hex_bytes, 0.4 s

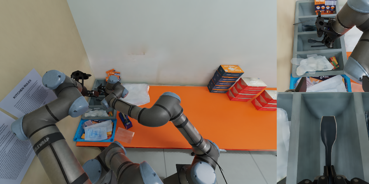R -312 893 663, -38 93 0, 0 0 100, 7. L -305 567 460, 4 89 46, 100 -2 -4, 88. Camera 975, 0 75 66, 100 0 0

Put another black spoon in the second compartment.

7A77FE8D5800800800FFF800800800800800800000
